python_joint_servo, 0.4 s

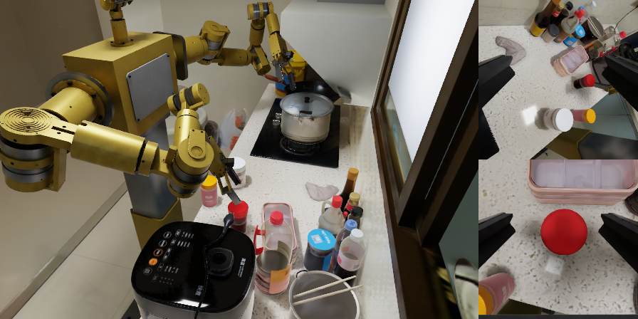R joints -21 95 18 -99 41 111 81, 342 -39 165, 45 15 -88, 33 -94 0, 89. L joints 32 22 -82 -119 -101 91 -51, 399 376 407, 42 -65 -63, -34 -76 56, 91. Camera 626 -814 873, -28 78 -56, 94 34 0
right.servo_j([-0.370, 1.658, 0.314, -1.726, 0.710, 1.945, 1.417])
right.gripper.move(0.089)
left.servo_j([0.554, 0.381, -1.426, -2.076, -1.766, 1.586, -0.898])
left.gripper.move(0.091)

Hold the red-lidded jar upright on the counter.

right.servo_j([-0.388, 1.642, 0.294, -1.763, 0.705, 1.939, 1.427])
right.gripper.move(0.091)
left.servo_j([0.554, 0.381, -1.425, -2.076, -1.771, 1.589, -0.899])
